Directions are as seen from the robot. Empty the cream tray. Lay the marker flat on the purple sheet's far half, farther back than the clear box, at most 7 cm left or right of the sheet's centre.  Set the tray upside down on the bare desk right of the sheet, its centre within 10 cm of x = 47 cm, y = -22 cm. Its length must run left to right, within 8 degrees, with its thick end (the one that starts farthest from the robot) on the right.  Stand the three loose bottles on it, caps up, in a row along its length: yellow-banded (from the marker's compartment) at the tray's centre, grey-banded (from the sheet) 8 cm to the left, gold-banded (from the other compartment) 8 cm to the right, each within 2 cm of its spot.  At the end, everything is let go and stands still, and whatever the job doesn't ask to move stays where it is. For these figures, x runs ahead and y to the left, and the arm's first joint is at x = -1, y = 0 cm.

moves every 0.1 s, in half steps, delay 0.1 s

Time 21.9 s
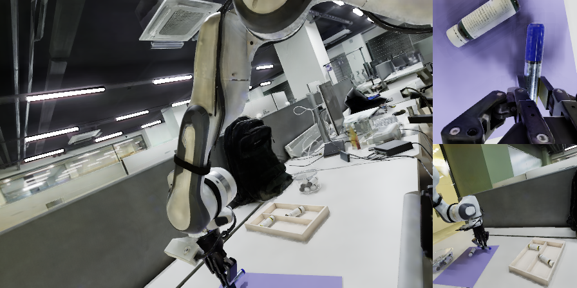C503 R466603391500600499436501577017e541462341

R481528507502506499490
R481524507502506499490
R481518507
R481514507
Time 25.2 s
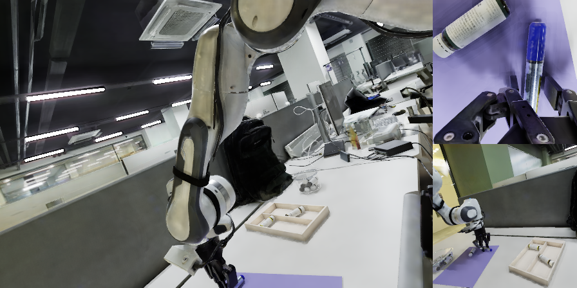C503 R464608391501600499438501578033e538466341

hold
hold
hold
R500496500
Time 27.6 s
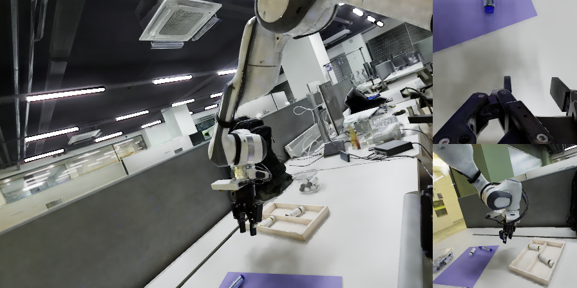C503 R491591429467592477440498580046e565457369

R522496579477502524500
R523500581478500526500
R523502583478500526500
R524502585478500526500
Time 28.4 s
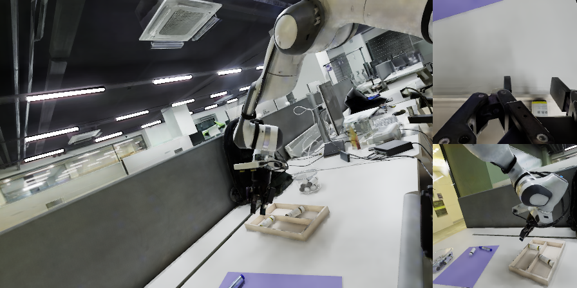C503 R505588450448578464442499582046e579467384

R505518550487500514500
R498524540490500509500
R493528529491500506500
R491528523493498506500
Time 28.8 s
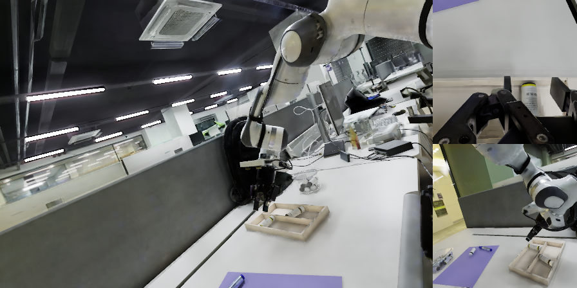C503 R508589457444573462443498582046e582474388

R492520518493498506500
R495518514493498504500
R497518511493500504500
R496522509495500503500
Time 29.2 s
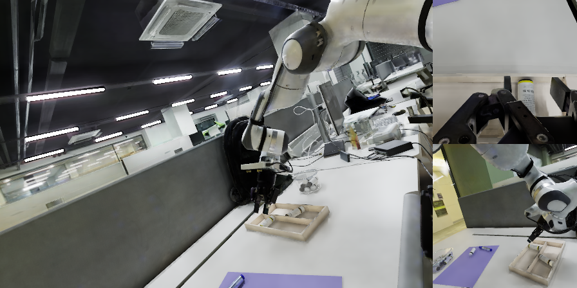C503 R508592458443572461442498582046e582478390

R498524507495500503500
R496520507
R496514509
R497508511
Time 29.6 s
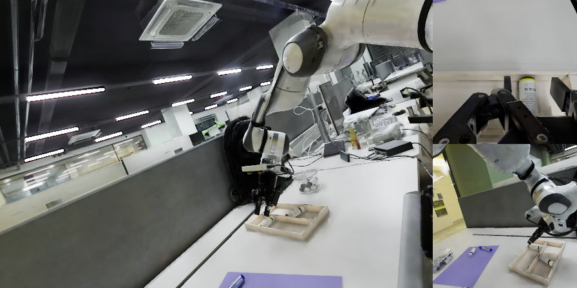C503 R508595458443572461442498581046e582480391

R497506511
R496506509
R496506507
R497504505
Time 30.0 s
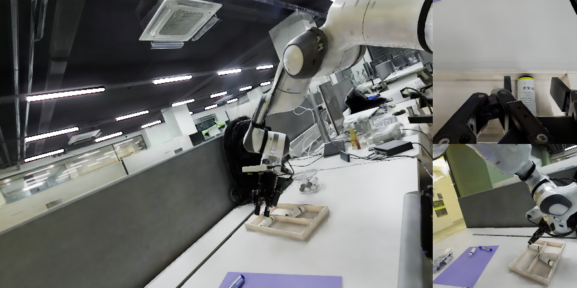C503 R507595459442572461442498581046e582481391

R497502505
hold
hold
R499496498
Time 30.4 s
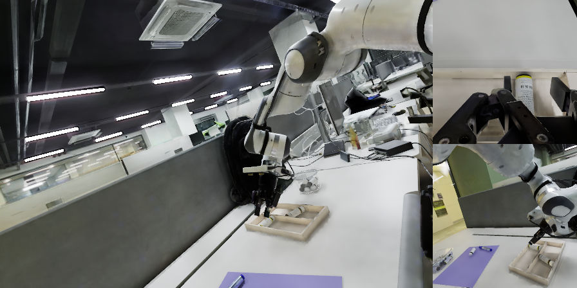C503 R507596459441570460442498581046e582484392

R501496498
R501498496
R503498497
R503498497
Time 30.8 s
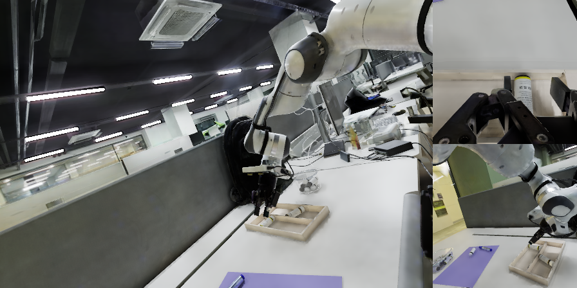C503 R507596460441570460442499582046e582484392

R503498497
R503498497
R503498497
R503498497
R503498497
R503498497
R503498497
R503498497
R503500495
R503500495
R503502495
R503502497
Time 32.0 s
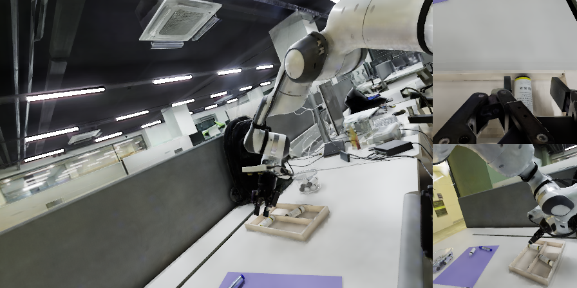C503 R507595459441570460443499582046e582484392

hold
hold
hold
hold
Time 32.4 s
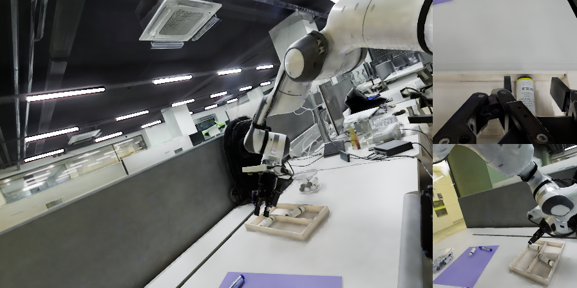C503 R507595459442570459442500582046e582483392

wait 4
R499522504500498500500
R502540506500496500500
R500554506
R498564507
R493556512
R492546517
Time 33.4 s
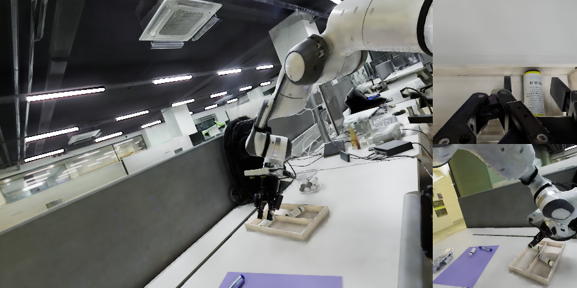C503 R509600457443571458442502581046e582486392

R490532519505496503500
R490522519505496503500
R490516519505498503500
R490516517505498503500
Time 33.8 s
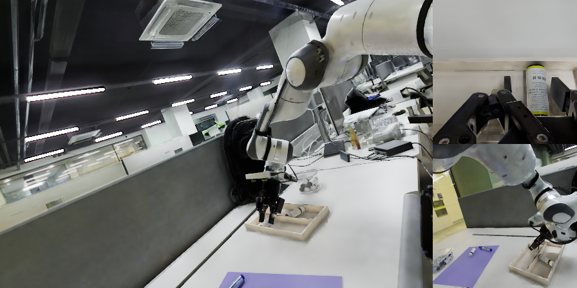C503 R509603458444571458441502581046e581488393

R492516517503498503460
R492516517503498503460
R493514514503498503460
R495510512503498503467
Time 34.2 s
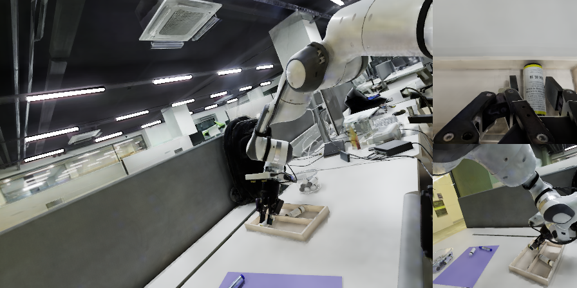C503 R508604458444571458441501581029e581490393

R496504507501498504476
R497500505501500502478
R499500504501500502478
R499500502501500502478
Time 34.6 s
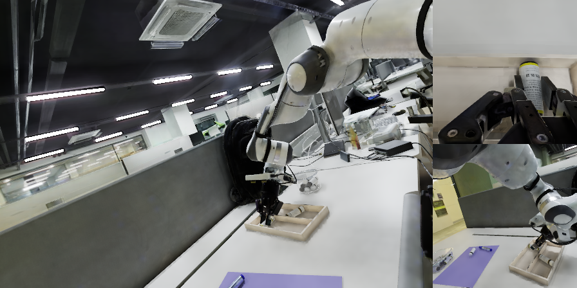C503 R508605459443571458441500581023e581491393

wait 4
R501482498
R501462498
R503434497
R505406497
R534404495506502492490
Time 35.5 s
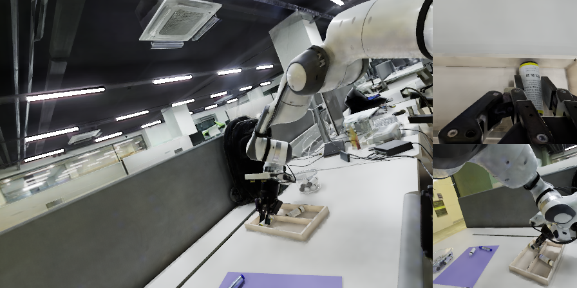C503 R507603461443571459440499580023e581490393

R566414491508506483490
R595434486515510469490
R609452482521514460490
R614462477523516453490
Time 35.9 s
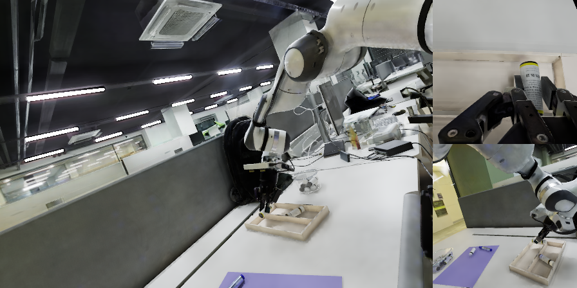C503 R514594465447577465441497581023e582481391

R610464471524518450490
R610464470526518448490
R612464469526520448490
R614466470524520448490
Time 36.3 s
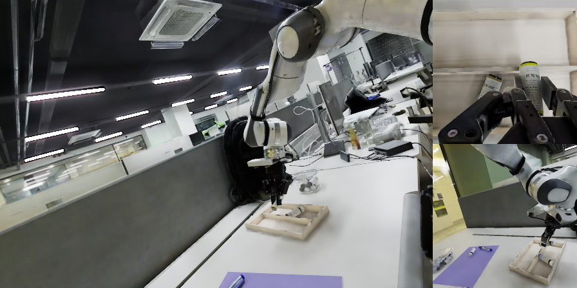C503 R529593467466592480445498584023e579468384

R614466470524520450490
R613468473525520452490
R613470475525520452490
R611472475523520453490
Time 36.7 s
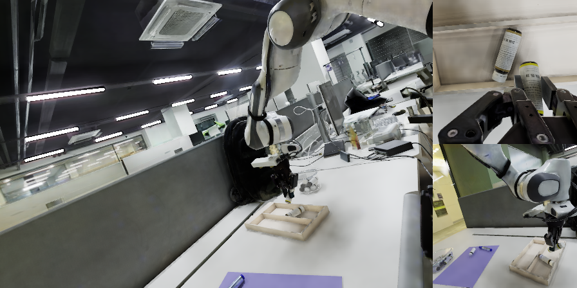C503 R544592468490599494450500587023e574460376

R609474476523520453490
R606476479523520455490
R606478479523520455490
R604482479523520455490
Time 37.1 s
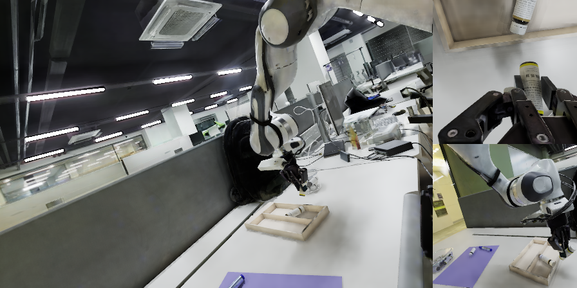C503 R560590469516599506456502590023e567457370

R605488483523520455490
R604496488523520453490
R605502491523518453490
R606508495520518451490
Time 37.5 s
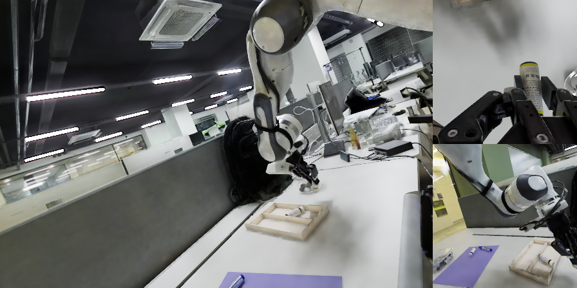C503 R575588469540591514463502593023e559459365

R609512497520518451490
R605524498518516456490
R597530498515514461490
R572524498511512472490
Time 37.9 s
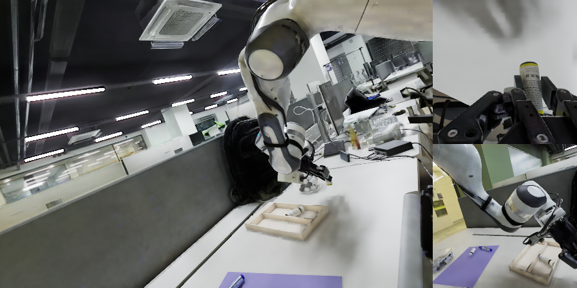C503 R588591469561577518469502595023e549469363

R548528500508508483490
R527530499506508492490
R516530498503506497490
R511528495504506501490
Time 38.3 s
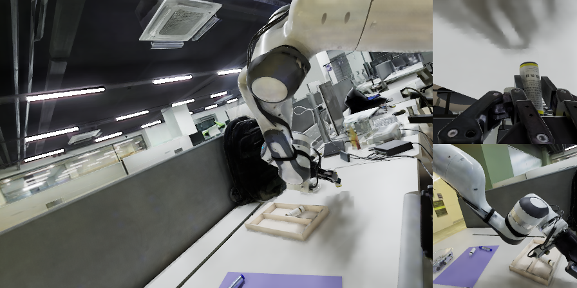C503 R595596470568570519471502596023e545477364

R509528494503506503490
R506526492503506503490
R506526492502506506490
R506526492502506506490
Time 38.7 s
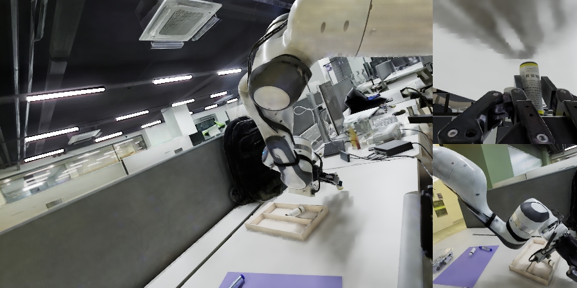C503 R595599470570569520470502595023e544481364

R506522492502508506490
R506522492502508508490
R506520492502508508490
R508516492502508508490
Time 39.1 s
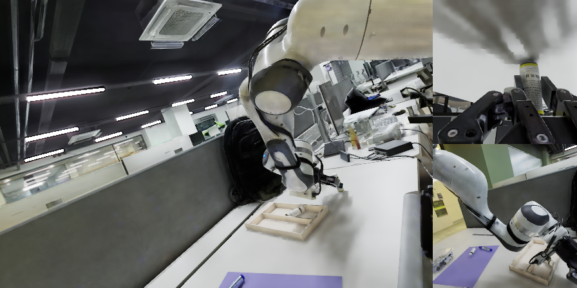C503 R595601470570568520470502595023e544483365

R508514492502508508490
R506512490502508508490
R506510490502508508490
R506510490502508508490
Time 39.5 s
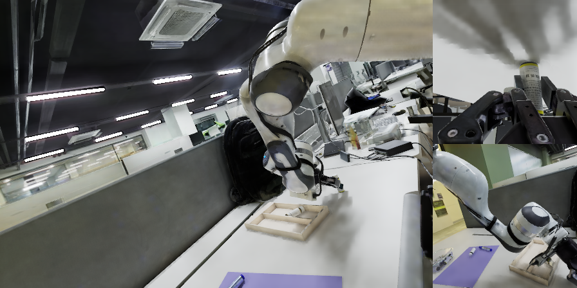C503 R595602470570568520470502595023e544483365

R506508490502508508490
R506508490500506508490
R506508490500506508490
R503504495500506508526
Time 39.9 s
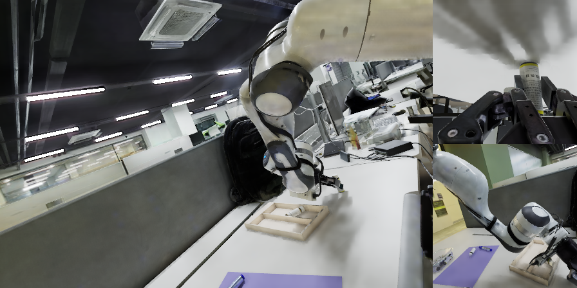C503 R595602470570568520471501596023e544483365

R501498498500506508526
R499496496500504506525
R495492497500502506517
R481478490499502504508
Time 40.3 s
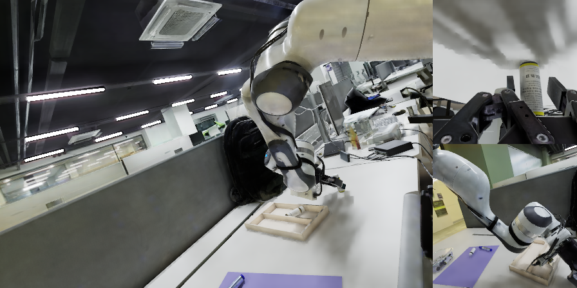C503 R597603471570569520472500596044e545483366

R470464487
R456444480
R445426473497502505500
R438430467492504517500
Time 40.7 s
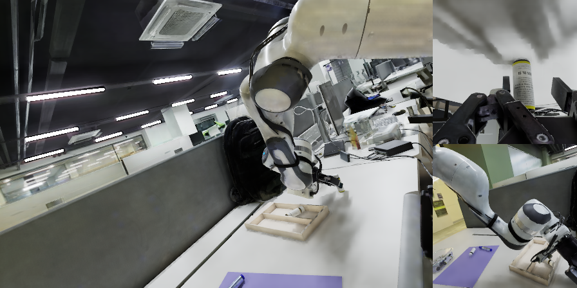C503 R593600472568570521472499596048e545481366

R432438460487504528500
R437454454482504542500
R440468451478502549500
R440476451475500554500
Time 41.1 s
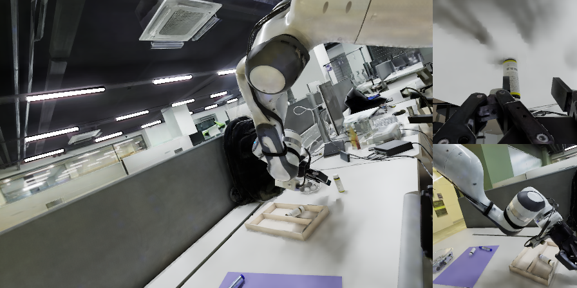C503 R583593471559578519473497596048e548472364

R439478456475500556500
R436480459478498557500
R434482459480496559500
R431484458482496556500
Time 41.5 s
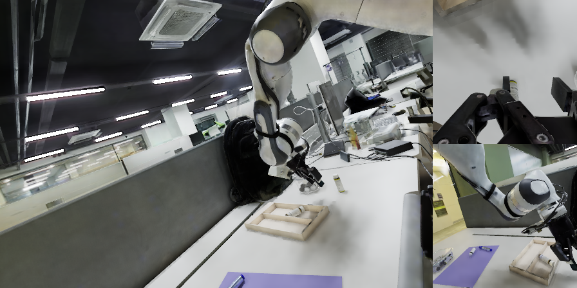C503 R574591469537592510476499597048e559461367

R431486458483496556500
R431486458483496556500
R433488457483496556500
R435490457483494554500
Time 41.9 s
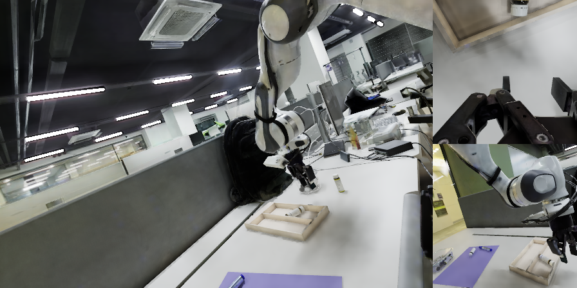C503 R564590467510599504477499597048e570455370

R437490456483494554500
R435492455482494552500
R432492453482494552500
R431492456482494552500
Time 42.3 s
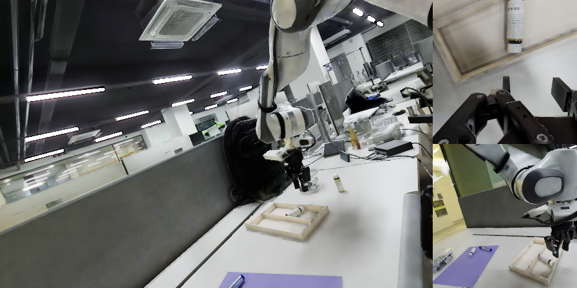C503 R555589465483599498477498597048e580453374

R429494458483494554500
R428496461483494554500
R429500467482494552500
R445506473487494538500
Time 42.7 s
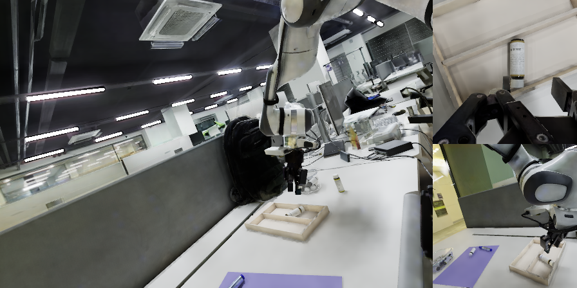C503 R546588462458590492478498598048e587453377

R457522478491494527500
R464532480492494518500
R465536478491494515500
R470536479493494512500
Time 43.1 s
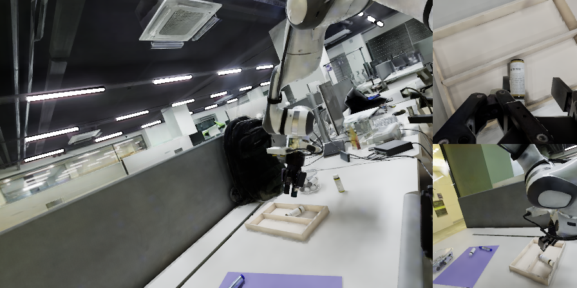C503 R541588461447584490478498598048e590455379

R477528481494494510500
R483528484494496508500
R487526483496496507500
R487528483495496505500
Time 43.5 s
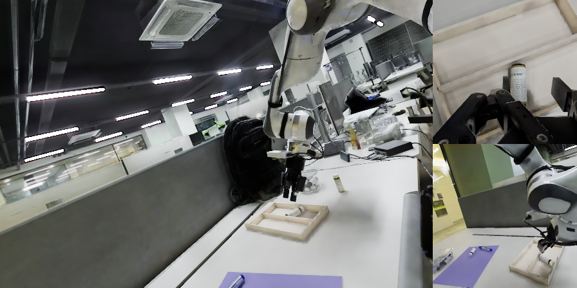C503 R539591460445583489478498597048e590458381

R489530482495496505500
R490526484497496505500
R490522484497496505500
R490516484497496505500
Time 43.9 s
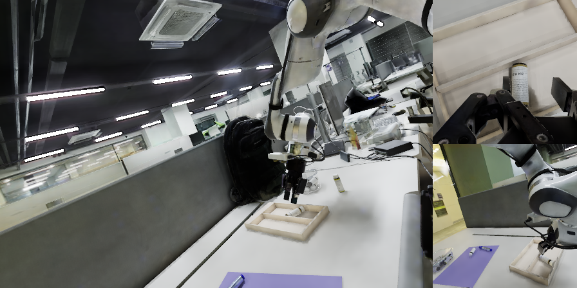C503 R539594460444582488478499597048e590459382

R490514484497496503500
R490514484497496503500
R490514484497496503500
R492512486497496503500
R495508489
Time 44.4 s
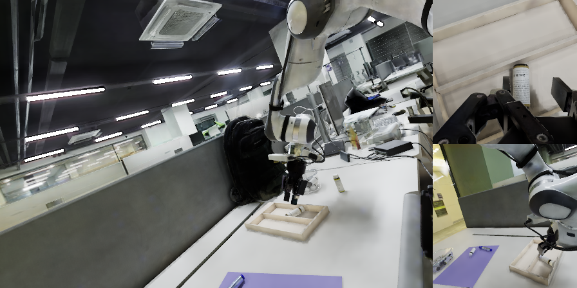C503 R538595459443582488477499597048e590460383

R496504493
hold
hold
hold
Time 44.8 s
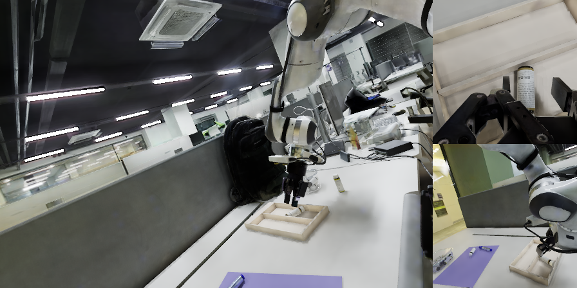C503 R538596458443581486476500597048e590460383

hold
hold
hold
hold
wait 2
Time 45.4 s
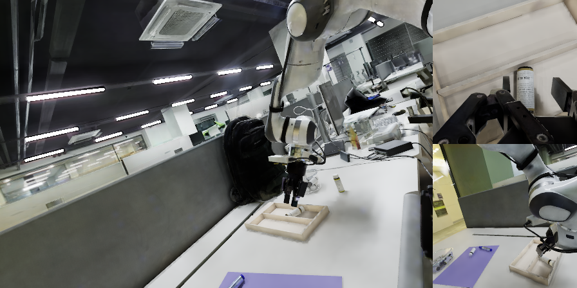C503 R538596458443581486476500597048e590461383

R500518500
R499538502
R499550502
R499560504
R500550508
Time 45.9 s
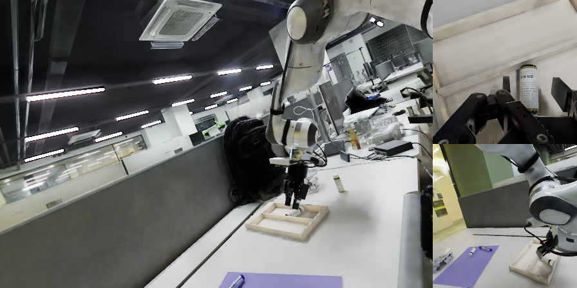C503 R538599457443581485476501597048e590462384

R499540511
R500524515
R500514515506502498500
R499508513506502498500
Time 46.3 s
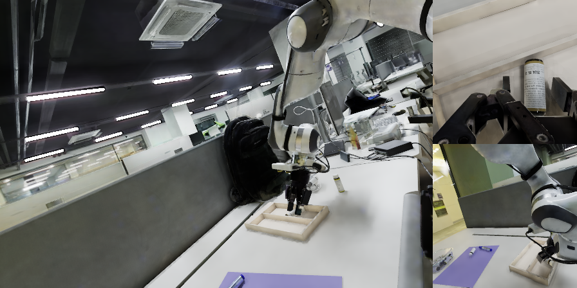C503 R538604457442580484475502597048e589466386

R501508512506502498500
R501508510504502499460
R501508510503502497460
R500506506504502499460
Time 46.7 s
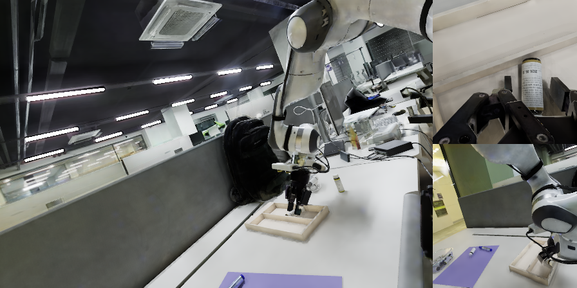C503 R538604458443580485476501597040e589466386

R497506505502502499464
R496504501502502499473
R498502501500500500478
R499502498500500500478
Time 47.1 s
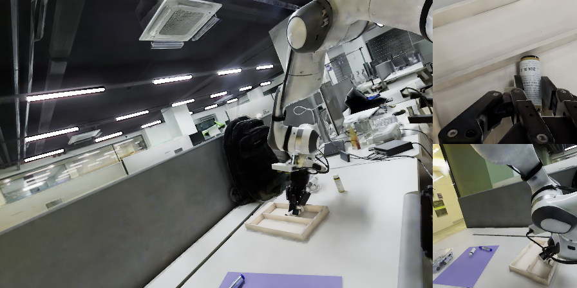C503 R538605459443581487476499597023e589466387

R499502498500500500478
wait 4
R503482495
R505464495
R505434495
R505406495
R523402500502496483490
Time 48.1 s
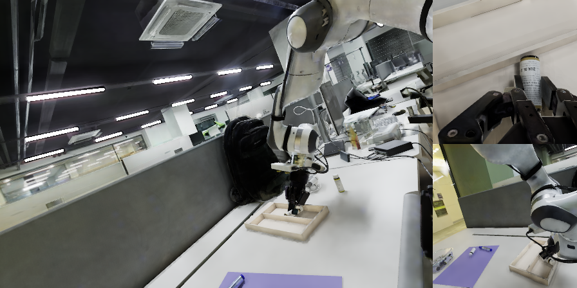C503 R537603460443581488476498597023e589465386

R541410500504494466490
R556428500506492453490
R556444500509492446490
R556458502510494442490
